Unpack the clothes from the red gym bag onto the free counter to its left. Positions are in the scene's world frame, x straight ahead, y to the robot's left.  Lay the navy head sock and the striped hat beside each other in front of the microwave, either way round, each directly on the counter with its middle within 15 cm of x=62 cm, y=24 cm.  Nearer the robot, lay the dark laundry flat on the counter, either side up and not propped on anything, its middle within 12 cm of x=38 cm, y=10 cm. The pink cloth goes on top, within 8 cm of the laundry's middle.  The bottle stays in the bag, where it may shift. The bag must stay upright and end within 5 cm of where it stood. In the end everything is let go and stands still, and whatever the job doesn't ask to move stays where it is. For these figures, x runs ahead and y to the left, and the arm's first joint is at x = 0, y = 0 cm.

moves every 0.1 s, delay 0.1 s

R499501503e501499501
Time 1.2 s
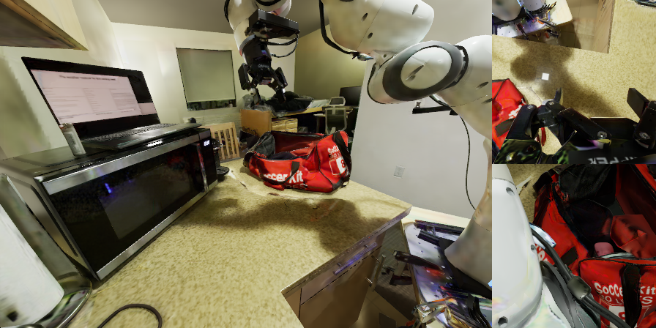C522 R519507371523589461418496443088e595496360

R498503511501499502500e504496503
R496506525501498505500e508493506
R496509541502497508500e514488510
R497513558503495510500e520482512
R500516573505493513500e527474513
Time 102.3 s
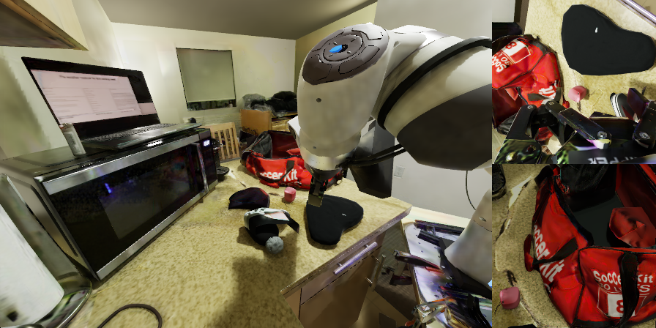C522 R548560350526578557457562434088e642461305

R502513550475503515500
R501507562473505518500
R502503569473506518500
R502505569473506518500
R502510559474505516500
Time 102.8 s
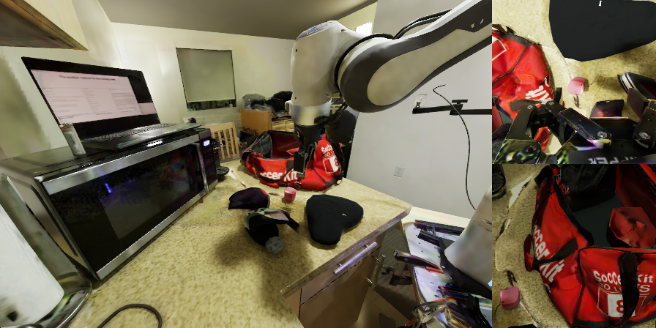C522 R545556376508597525442524423088e646458314

R501514551476505514500
R500520530482503509500
R499524513488502504500
R499526500492500500500
R501526495495500499500
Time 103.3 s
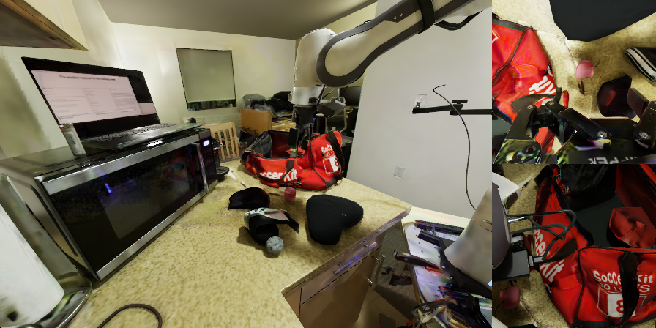C522 R545553390495600508437503423088e646457322

R502525495496500499500
R503526495496500498500
R504525496496500498500
R504520498497501499500
R503511500
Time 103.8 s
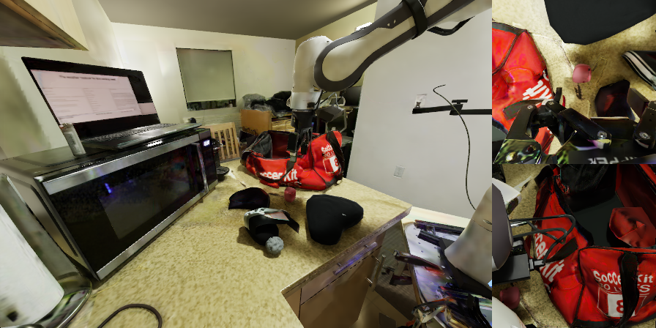C522 R545557388496600504437500422088e645457324

R502503500
R502498501
R502496501
R502496501
R502496500
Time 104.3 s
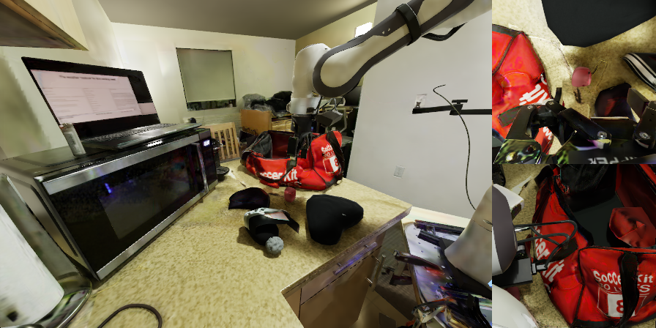C522 R545560388496600502437499422088e645457326

R502497500
R502498500
R502499499
R502500499
R502501499
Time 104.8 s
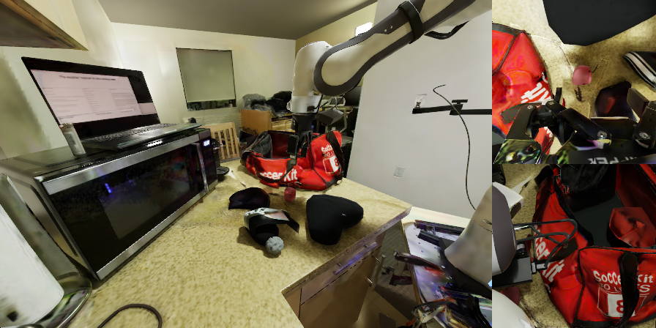C522 R545559389495600503437500422088e645457325

hold
hold
hold
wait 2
R494516506500500500486
R489531512500500500486
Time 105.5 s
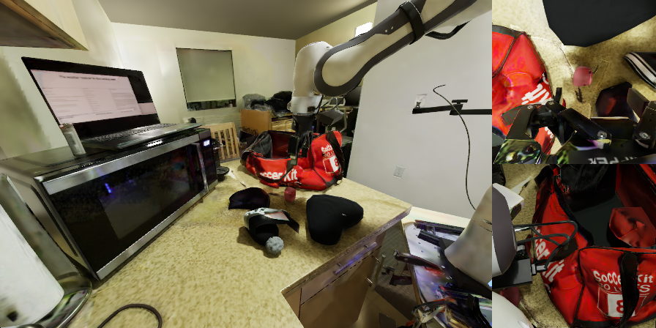C522 R546559388496600503436500423085e644457327

R483547517500499500489
R479558520
R479564516
R481565513
R485556508
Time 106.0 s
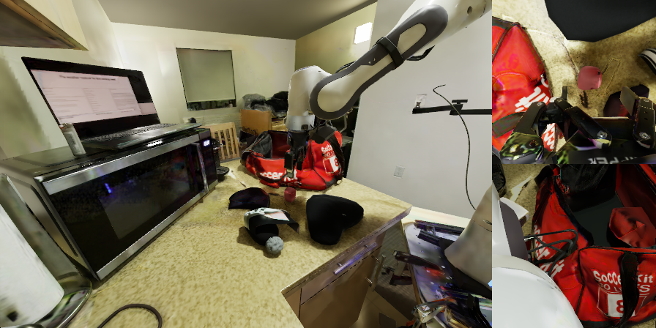C522 R543577393497600505436502423074e640459339

R487545505
R490535504
R492530504
R493529504
R494530504
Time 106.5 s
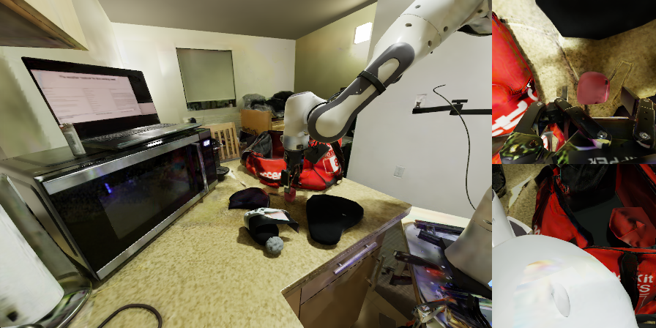C522 R541590394497600503436501423074e635462350

R494523503
R494516502
R493509502
R493505502
R493503502
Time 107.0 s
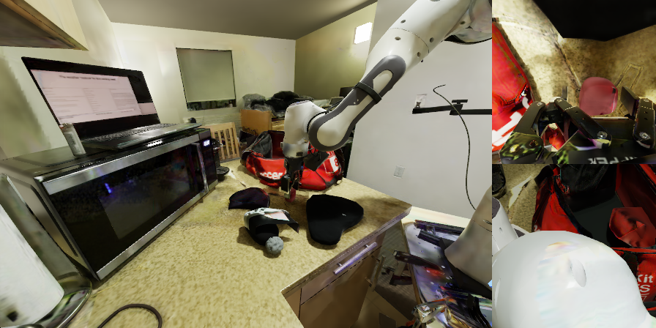C522 R541596394497600503436500423074e634464355

R493503502
R494504502
R496503501
R497502501
R497501501
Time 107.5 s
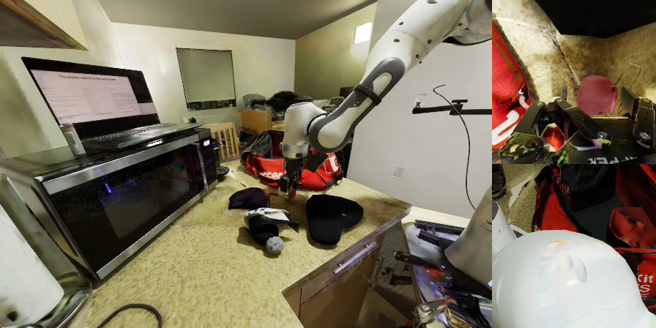C522 R540597394496600504437500422074e633465356

R498499501
R499499501
hold
hold
R501500500500500499460
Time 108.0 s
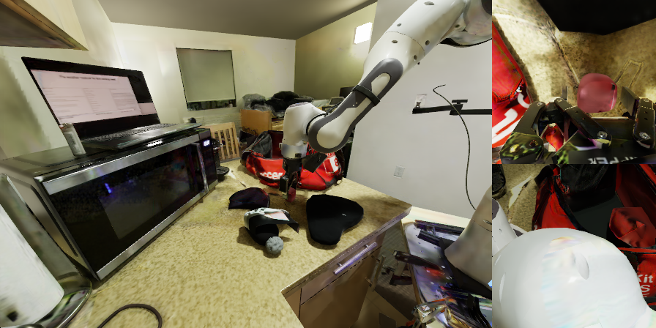C522 R539597395496600503437500422074e633465356

R501500500500500499460
R501500500500500499460
R501500500500500499460
R501500500500500499460
R502500499500500499460
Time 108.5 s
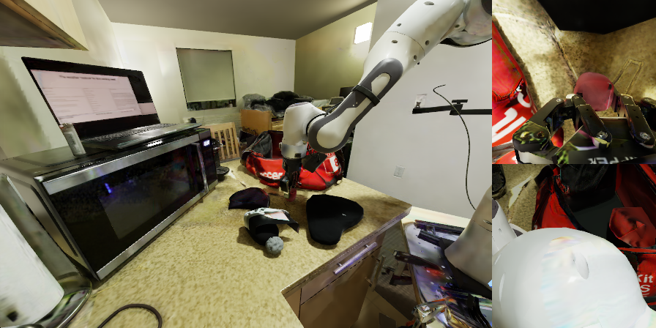C522 R539597395496600504437500422037e633465356

R502500499500500499463
R502500499500500499463
R501500500500500500463
hold
hold
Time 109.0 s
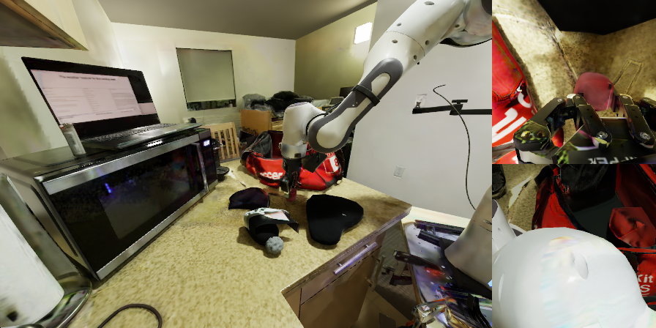C522 R539597395496600504437500422037e633465356

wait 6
R501486500
R501472500
R501457499
R502445498
R511441487
R519443476
R534457458
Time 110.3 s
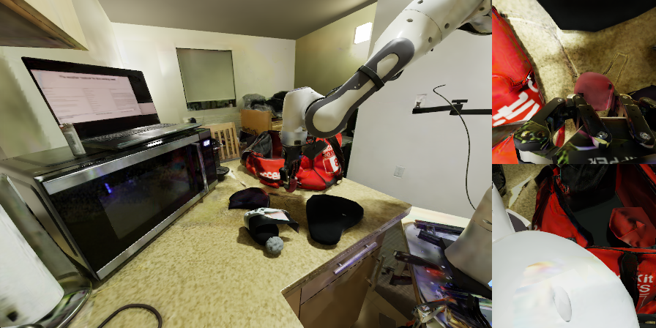C522 R539584394496600503435499424037e637461347

R548472446
R558485438503498499490
R563490437504498499490
R560494444504498499490
R555496452505499500490e552511422
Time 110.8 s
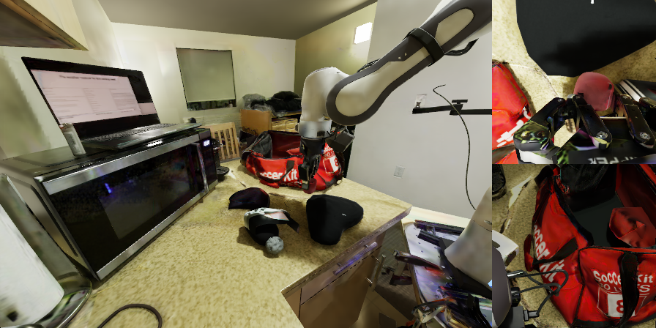C522 R552576373497600500436498423037e647458321

R543505466504499501490
R533514475503499502490
R521520486502499502490
R512524494501499503490
R505522499501499503490
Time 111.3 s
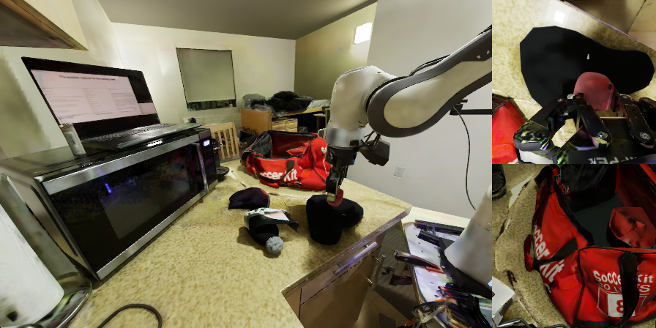C522 R566581361499600503436502423037e658460306

R500521500500499503490
R497515499500498503490
R496509498500498503490
R495505499
R496502499
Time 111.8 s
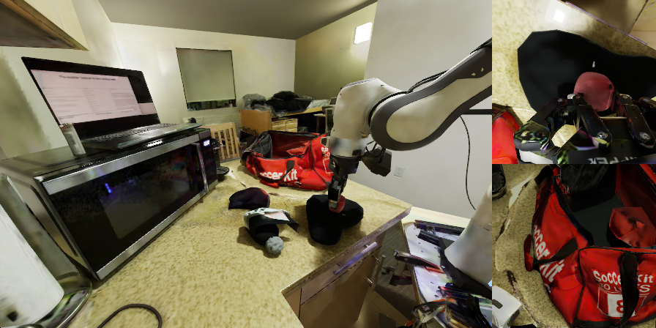C522 R567585361498600503436501423037e657459307

R496501499
R496501499
R498501500
hold
R501500502
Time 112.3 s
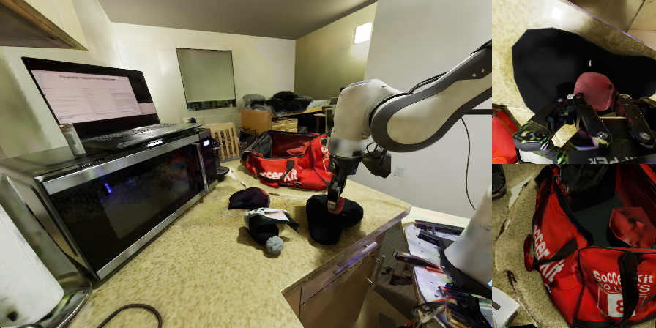C522 R566586360496600503437500422037e656459307

R501500503
R502500502
R502499501
R502499501
R501500500
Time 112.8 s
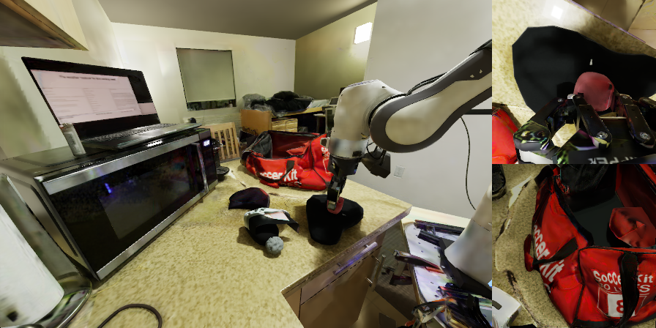C522 R566586361496600504437500422037e656459307

R501500500500500499538
R501500500500500499538
R500500500500500499538
R500499499500500499529
R500499499500500500520
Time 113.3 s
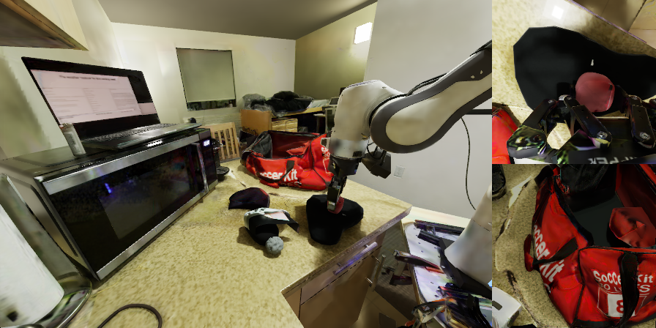C522 R566586361496600504437500422060e656459306

R500499499500501500510
hold
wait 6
R501481498
R501462498
R500445498
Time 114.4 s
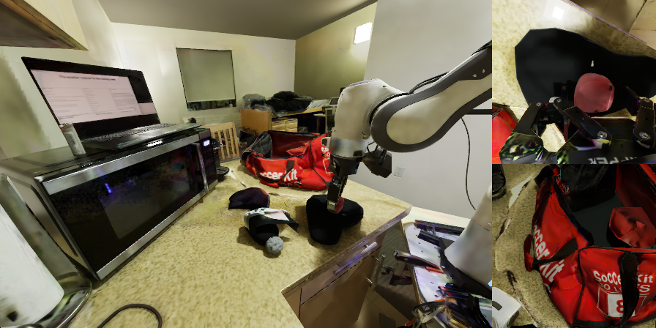C522 R567585361497600504437501423075e658460305

R499434497
R499431497
R500432497
R501434498
R502435500
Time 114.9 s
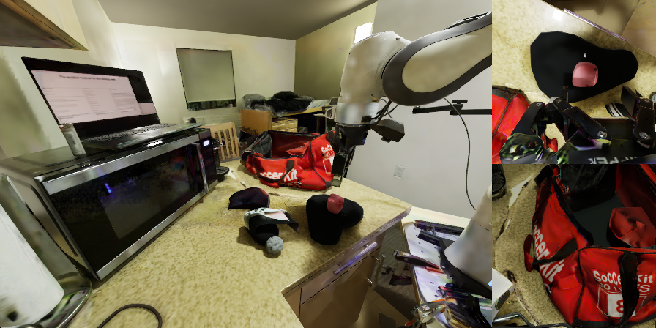C522 R567560359496600504435500424075e668465294

R501455502
R500474504
R500490505499497499500
R500498506499497498500
R499499506499497498500
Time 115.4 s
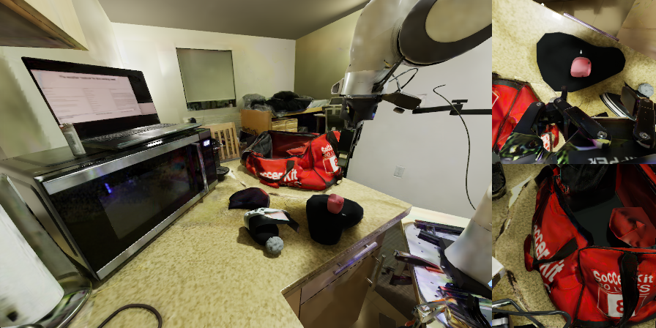C522 R568549358495600505435501424075e671467291

R497499505499497499500
R496499503
R497500501
R498500500
hold
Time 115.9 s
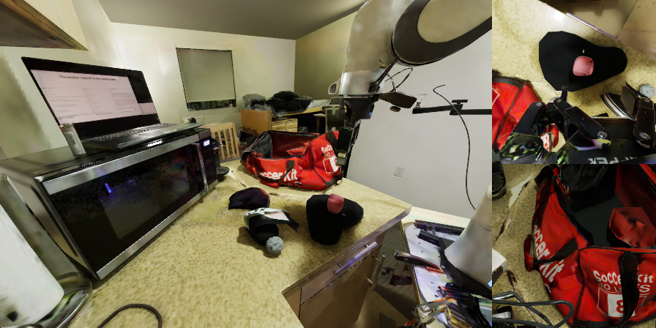C522 R568548360496600503437500423075e671466293

hold
hold
hold
hold
hold
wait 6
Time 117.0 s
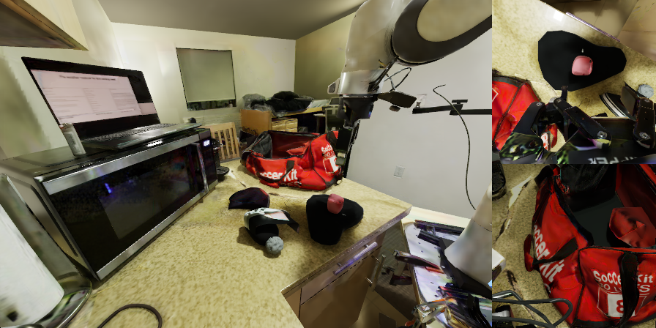C522 R567548359496600503437500422075e671466293

hold
R501502500
R501502500
R501502500
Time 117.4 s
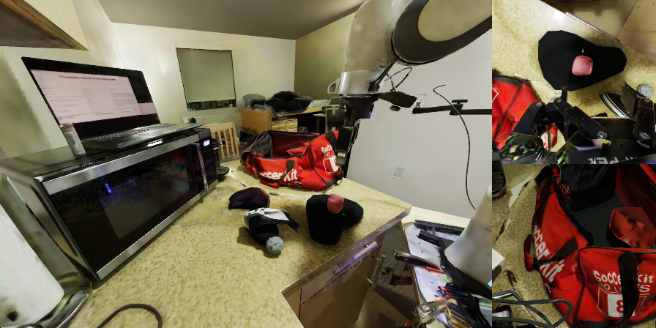C522 R567548359496600504437500422075e671466293

done
